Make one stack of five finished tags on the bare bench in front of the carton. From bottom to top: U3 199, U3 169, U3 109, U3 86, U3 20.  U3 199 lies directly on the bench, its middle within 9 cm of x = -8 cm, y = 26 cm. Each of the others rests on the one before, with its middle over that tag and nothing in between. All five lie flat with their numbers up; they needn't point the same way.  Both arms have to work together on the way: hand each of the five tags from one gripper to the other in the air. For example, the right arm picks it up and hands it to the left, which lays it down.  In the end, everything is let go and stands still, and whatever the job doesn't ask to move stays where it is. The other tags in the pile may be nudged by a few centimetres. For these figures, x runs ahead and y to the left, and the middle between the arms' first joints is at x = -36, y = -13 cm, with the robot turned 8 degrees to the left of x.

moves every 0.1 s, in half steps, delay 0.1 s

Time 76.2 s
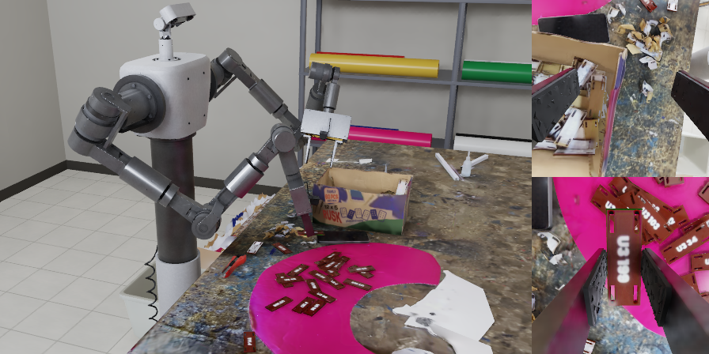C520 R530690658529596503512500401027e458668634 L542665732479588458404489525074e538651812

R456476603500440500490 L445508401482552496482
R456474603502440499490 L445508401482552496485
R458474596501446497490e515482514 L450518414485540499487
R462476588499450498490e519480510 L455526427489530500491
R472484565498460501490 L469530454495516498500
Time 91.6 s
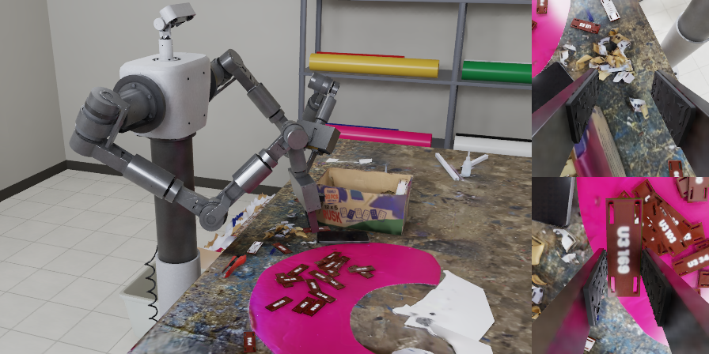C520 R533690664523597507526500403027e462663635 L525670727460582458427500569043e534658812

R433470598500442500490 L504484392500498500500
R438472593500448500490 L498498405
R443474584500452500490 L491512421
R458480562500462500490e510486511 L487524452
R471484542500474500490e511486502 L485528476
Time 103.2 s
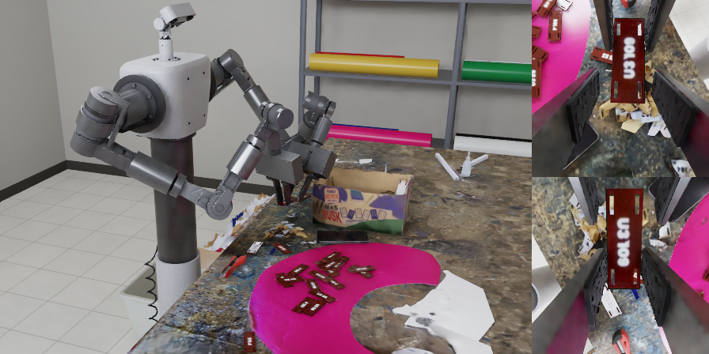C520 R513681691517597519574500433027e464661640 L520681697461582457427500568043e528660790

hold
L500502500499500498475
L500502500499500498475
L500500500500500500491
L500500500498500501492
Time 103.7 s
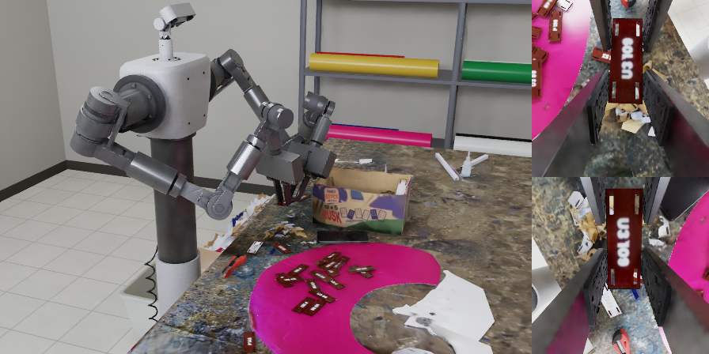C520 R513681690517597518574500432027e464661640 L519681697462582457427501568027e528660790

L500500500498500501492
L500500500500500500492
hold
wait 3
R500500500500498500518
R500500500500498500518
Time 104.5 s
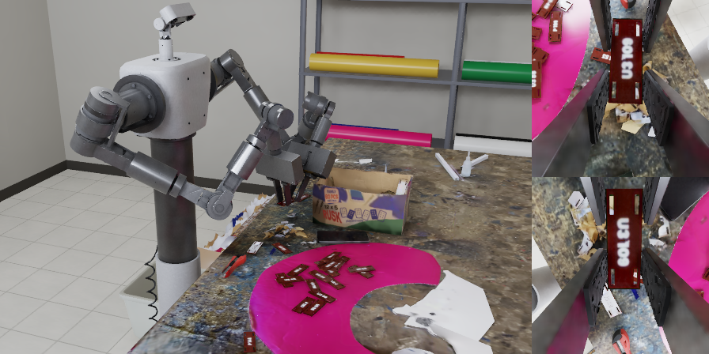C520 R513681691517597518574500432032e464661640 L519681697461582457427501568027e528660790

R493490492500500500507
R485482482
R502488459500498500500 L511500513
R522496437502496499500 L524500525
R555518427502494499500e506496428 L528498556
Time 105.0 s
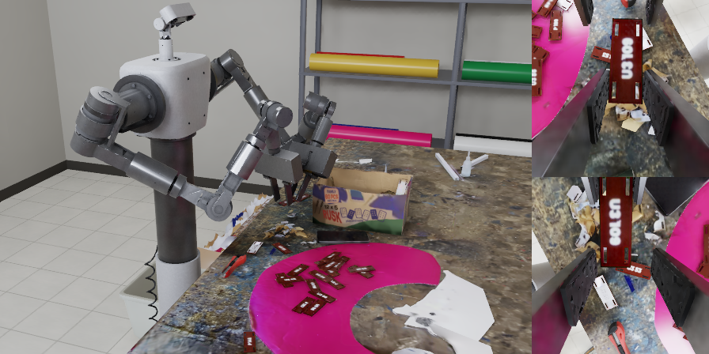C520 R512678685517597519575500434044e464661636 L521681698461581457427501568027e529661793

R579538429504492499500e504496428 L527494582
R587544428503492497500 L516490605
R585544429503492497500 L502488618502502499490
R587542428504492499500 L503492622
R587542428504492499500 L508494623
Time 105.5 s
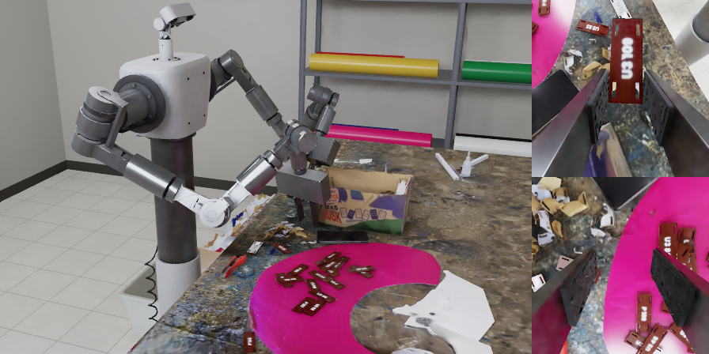C520 R533688666517596523580501440044e465659621 L525678723461582457427502569027e531662811

R572550440502494499500e503490486 L518496621
R557558452502496499500e500500500 L525500618
R530556477 L534508618
R510546492 L537512616
R502526499 L533522616501496502490
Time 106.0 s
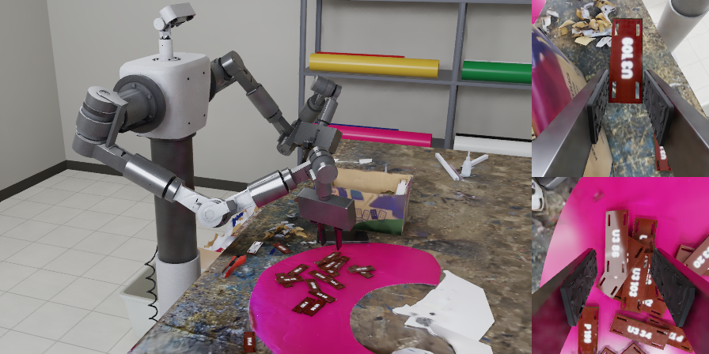C520 R548702654517595526582501443044e466657617 L532678754462582457428502569027e528661837

R500508500 L529532615
L516540605503494501490
Re497508514 L509546595503492501490
Re495508517 L502538570503494501490
L500528547
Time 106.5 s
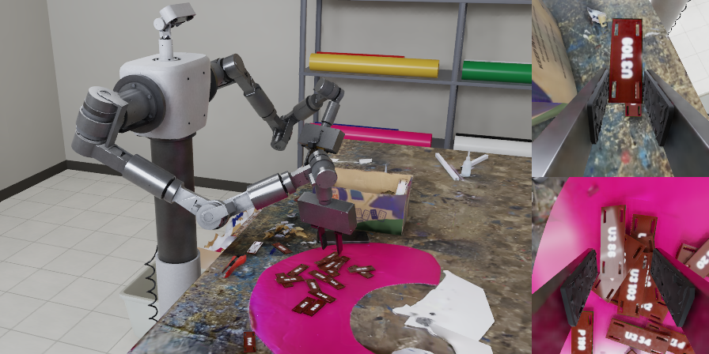C520 R548704654517595526582500443044e465658618 L537688782463582457425500566027e518662858

L500514523
L499504509
hold
hold
hold
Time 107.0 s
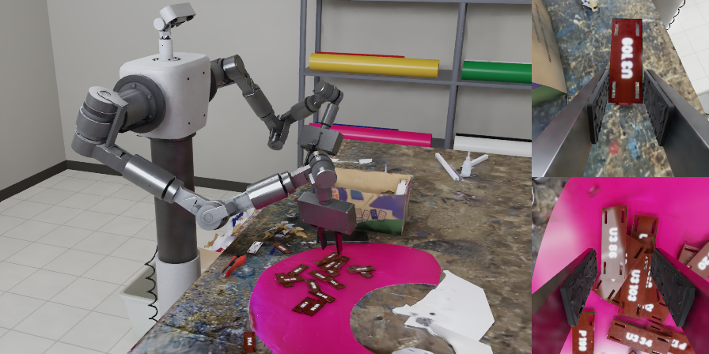C520 R548704654517595526582501443044e465659619 L537690786463582457424500565027e514662862

hold
hold
R494506502491502493500 L500522500
R489510506485502486500 L502546499498498501490
R484516510479502484494 L499568498
R484518510477502483494 L497580499
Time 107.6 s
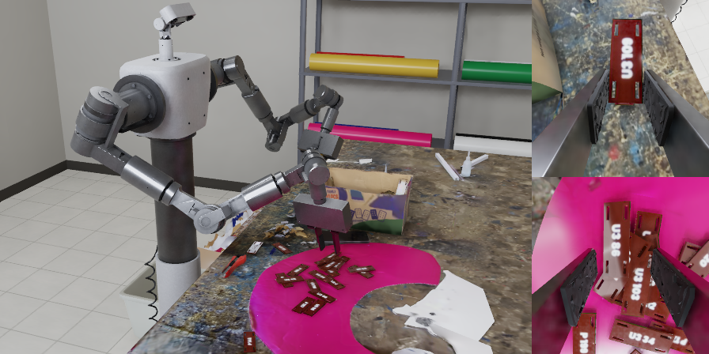C520 R546705655523596518582491443042e462663620 L537696786463582456424500565027e512665862

R487524507483502487500 L498568501
R494528500488502491500 L498552501
R497524499494500496500 L497534499
R499516498e491510510 L498520501
R501508497e495504510 L500508500
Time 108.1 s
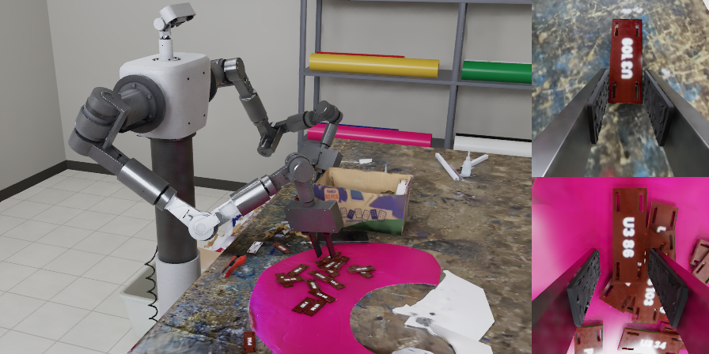C520 R544711656532595507580477444039e456670622 L537710786463582456423500564027e506670861

hold
hold
hold
R502502499 L500502500498500501517
L500500500498500501517
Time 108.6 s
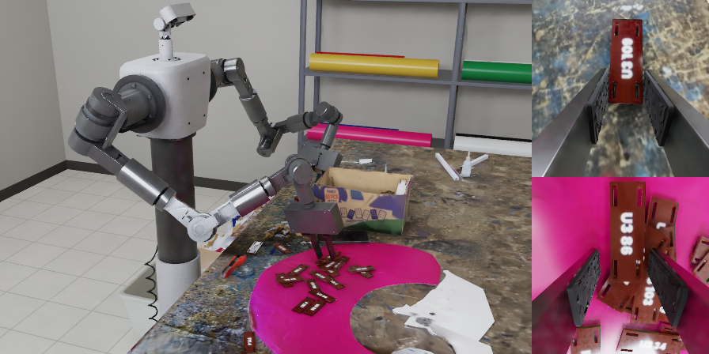C520 R545712655532595506580477444039e456670623 L537711786463582456424500564032e505670861

R500502500500500500480 L500500500500500500507
R500502500500500500480
R500500500500500500492
R500500500500500500492
R500500500500500500492
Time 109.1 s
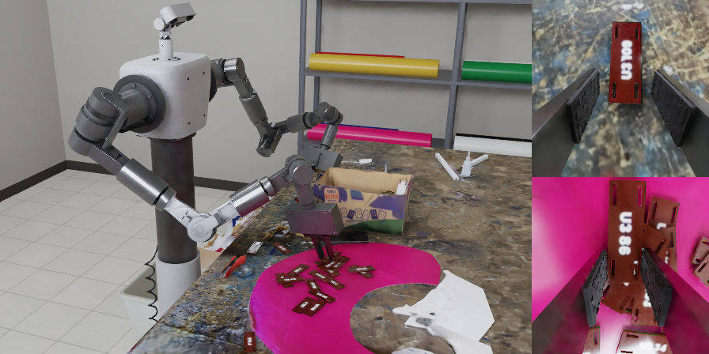C520 R545712655532595506580477444027e456670623 L537711786463581455424500564043e506670861

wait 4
R500480500 L500480500
R500462500 L500462500
R485438518503502503490 L501430497
R466422536506504504490 L501404497
R443428561511504507490 L501394472499504498500
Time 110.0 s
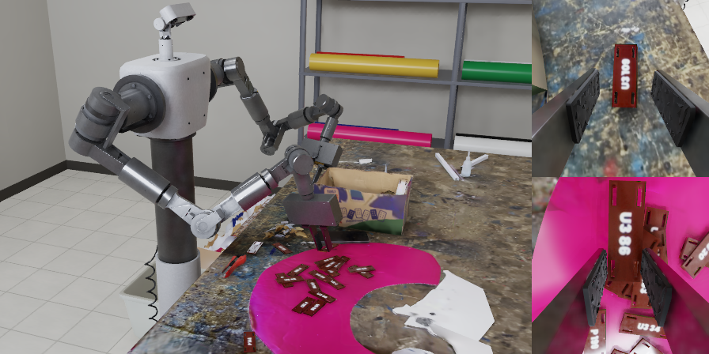C520 R542703657530595507579479443027e458668625 L537700785462581455423500564043e510667860

R424444578514504510490 L499396445499506498500
R416450585515504512490 L495420410499508498500
R416450585515506512490 L491442391499508498500
R421452582514506510490 L477454383499506498500
R425456576513504508490 L466460382
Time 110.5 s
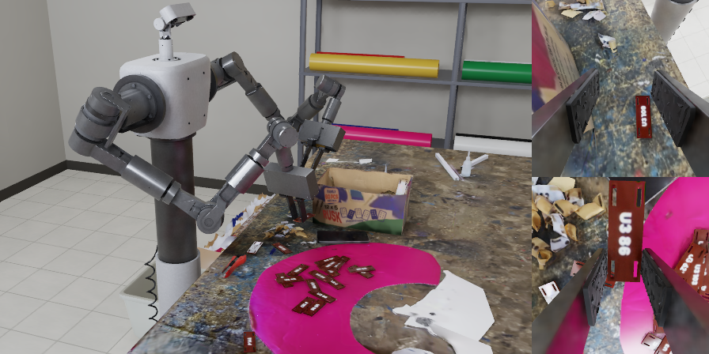C520 R522687678522596518577494437027e459666636 L534679765461581457426500568043e525661846

R444468556511502507490 L462466382
R460478542508502506490e506494511 L464468381
R480488522e509492488 L473470378
R497496503 L481472375
L491476374
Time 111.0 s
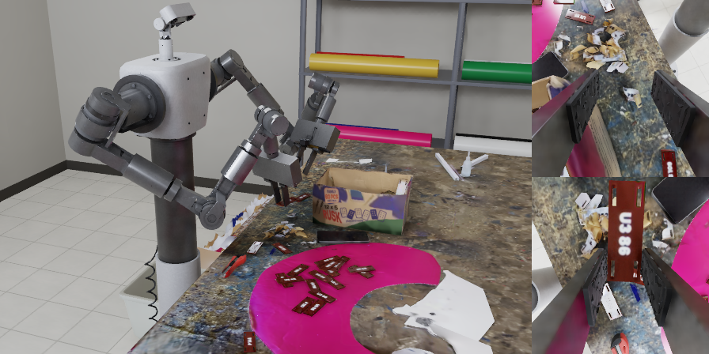C520 R511681690518595525576502435027e459666643 L526671734461582458427500568043e533659818

L497478374500500500500
L498490382
Re509494478 L495500391500498500500
Re510494475 L490518429
L482532462
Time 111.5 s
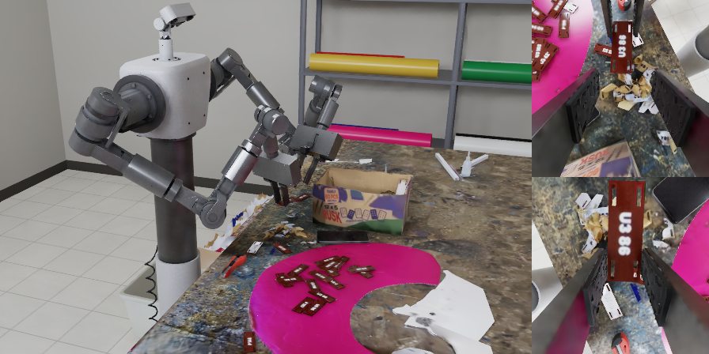C520 R511681690518595525576502435027e460665641 L525669704461582457426500568043e534653794

L489522487
L495506498
hold
hold
hold
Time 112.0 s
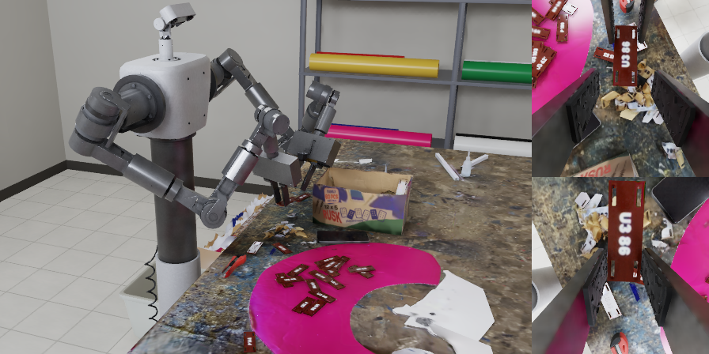C520 R511681689518595525576502435027e460665640 L523673701461582458426500568043e532655791

hold
hold
L495512493
L490526489
L487532488497500499500
L486532484
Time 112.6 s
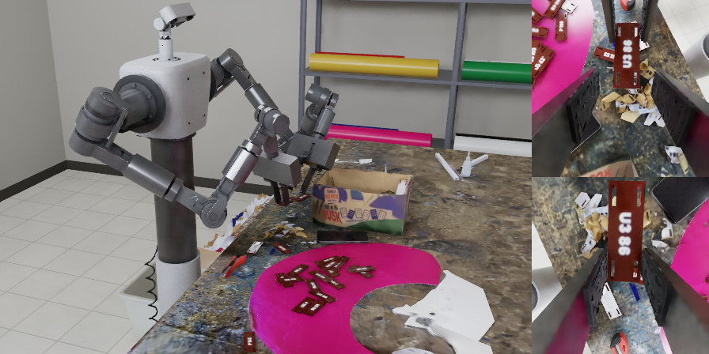C520 R511681689518595525576502435027e460665639 L522676700461582457426500567043e531657791

L486528486
L488522490
L494512494
hold
hold
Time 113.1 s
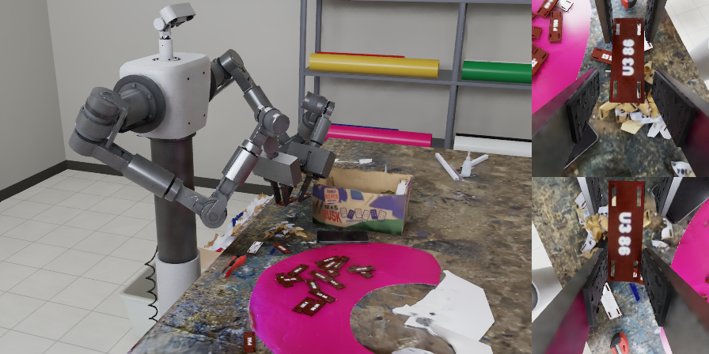C520 R511681689518595525576502435027e460665639 L519681697462582457426501567043e528661791

hold
L500500500500502500475
L500500500500502500475
L500500500500500500491
L500500500500500500492
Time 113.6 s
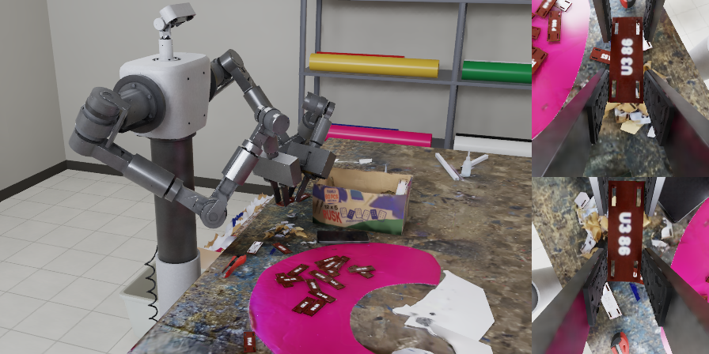C520 R511681689518595525576502435027e460665639 L519681697461582457427501568027e528661791

L500500500500500500492
L500500500500500500492
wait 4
R500500500500500500518
R500500500500500500518
R492490488500500500506
R481480477
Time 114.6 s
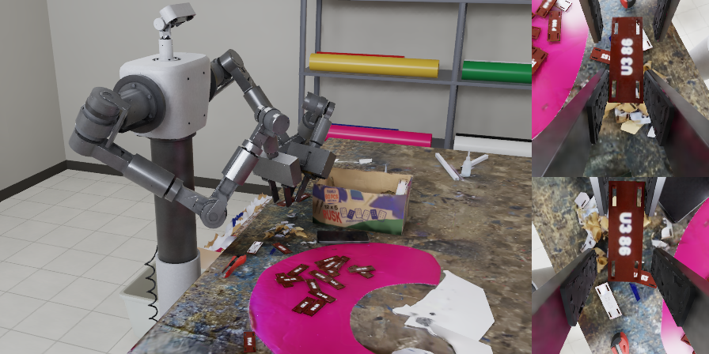C520 R511680689518595525576502435044e461665638 L519681697461582457427501568027e528661791

R508486450500508500500e512490457 L511498513
R538496429498518501500e513488442 L522498526
R571514419497526499500 L529496558
R592528420499530498500 L530494583
R598534418500530500500 L516492605
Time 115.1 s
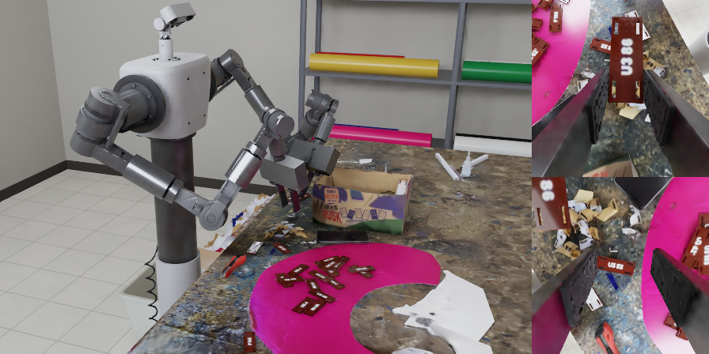C520 R520680674522595521566502425044e463663629 L524680705462581456426501568027e530661798

R599534420500530500500 L503488616503502501490
R601532419499532498500 L505490619
R599532420497530499500 L509492620
R599532422497530499500 L518498621
R599532422499530498500e523468500 L526500620
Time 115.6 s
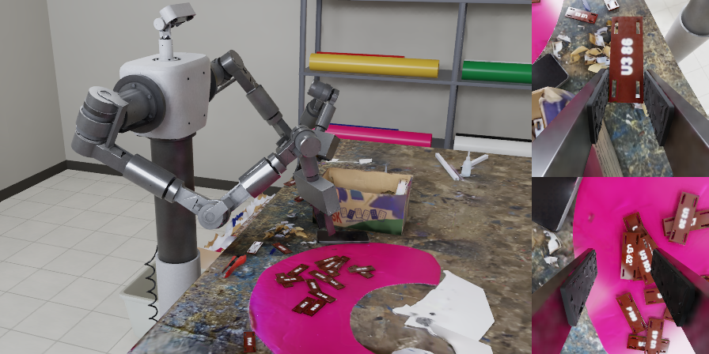C520 R546690653527595514543501410044e466658621 L526677735461582457427501569027e530662821

R588542430500526500500e519472506 L534506618
R574552439500524500500 L539510615
R542550468500514500500 L533520616
R513548489 L526530614500496500490
R502528499 L518538604500492500490
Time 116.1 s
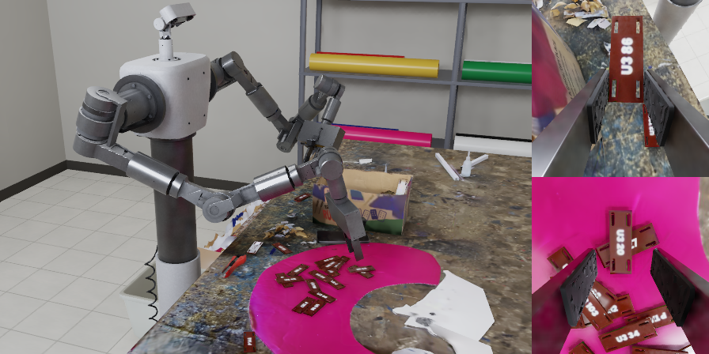C520 R564701638530595508524500403044e469653620 L535680766461582457427501568027e525660846

R500510500 L511542596501492502490
L504536571501494502490
Re498504513 L500526549
Re498504513 L500514523
L498504507
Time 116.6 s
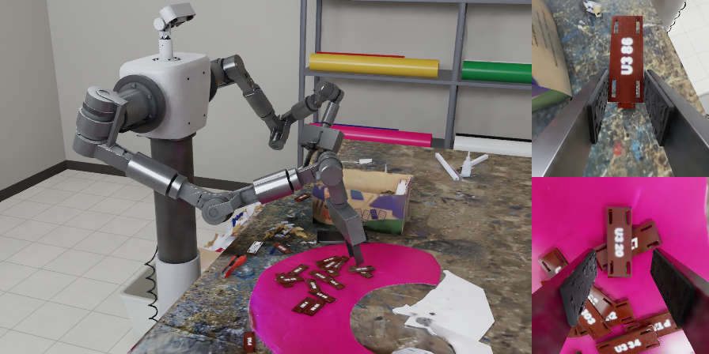C520 R565704638530595508524500403044e469654622 L537689785463582456424501565027e515662862

hold
hold
hold
hold
hold
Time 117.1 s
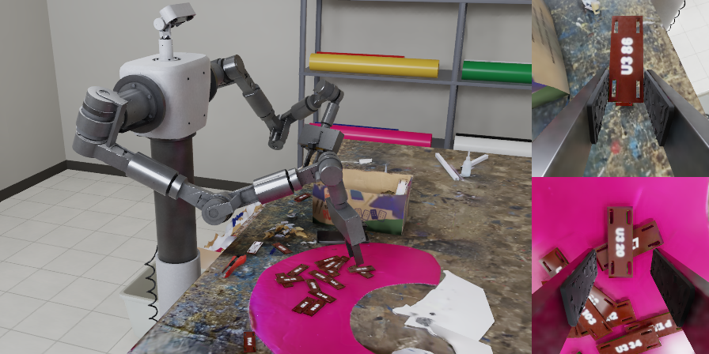C520 R565704638530595508524501403044e469654622 L537689786463582456424501565027e514662863

hold
R496510501 L500524500
R494522502 L500546500500498500490
R494528502 L498568501
R494528502 L498580501497500499490
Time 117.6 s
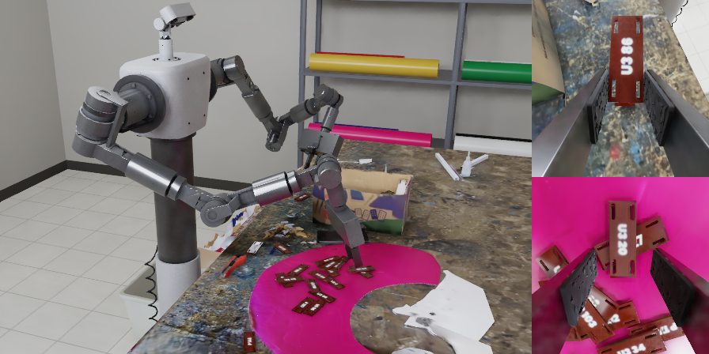C520 R564707639529595508524501403044e468656622 L537695786463581455424501565027e512665862

R496522501 L498570501
R498518501 L498554501
R500512500 L498534501
R500510500 L498520501
R500506500 L500508500
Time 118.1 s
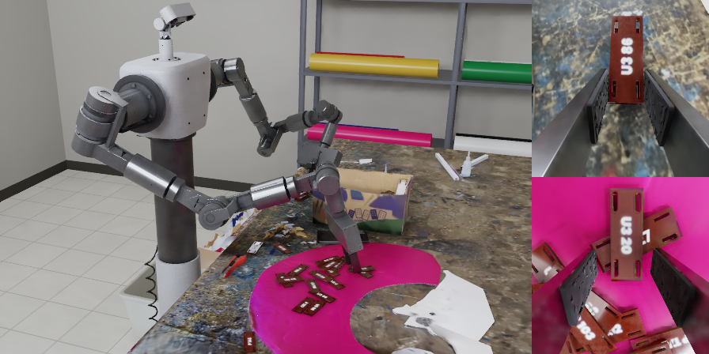C520 R563711639530595508524501403044e466658623 L537710786464581454424502565027e505670862

hold
hold
hold
R500504500 L500500500500500500517
R499508498 L500500500500500500517
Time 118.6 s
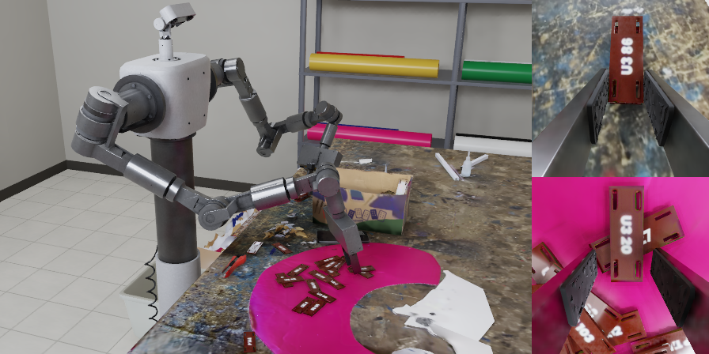C520 R563712639530595508524501403044e466658623 L537710786464581454424502565032e505670862

R500506500500498500475 L500500500500500500507
R500502500500498500475
R500500500500500500491
R500500500500500500492
R500500500500500500492
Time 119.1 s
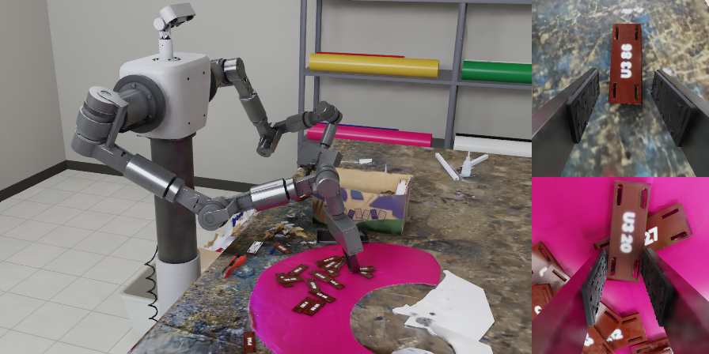C520 R563713640530595508525501403028e466658623 L537710786464581454424502565043e505670862

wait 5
R500500500500500500514
R500500500500500500506
hold
hold
hold
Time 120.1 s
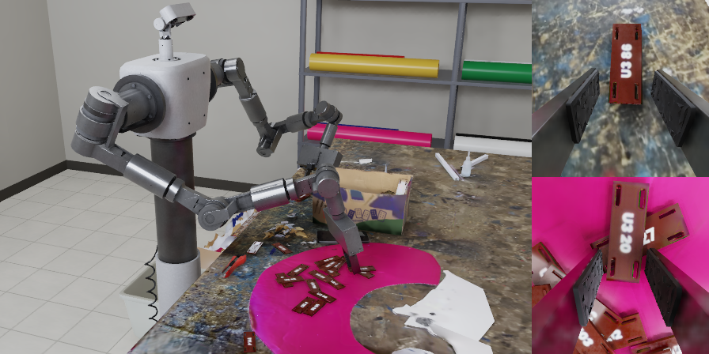C520 R564713640530595508525501403034e466658623 L537710786464581454424502565043e505670862

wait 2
R500500500500512500500
R499500498500522500500
R499500498500512500485
R500500500500502500485
R500500500500500500492
